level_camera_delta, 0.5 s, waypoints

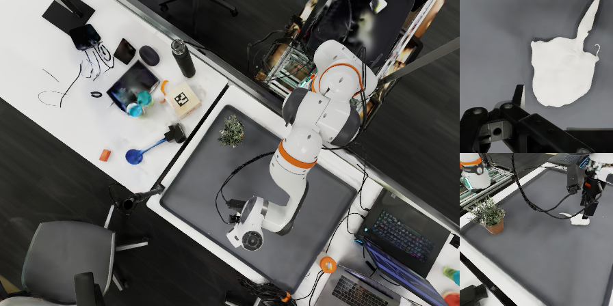R 74 1114 -248, -1 100 1, 99 1 -15, 88. Camera 1169, 0 100 6, 100 0 0

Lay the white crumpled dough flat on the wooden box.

R499552500500499499500
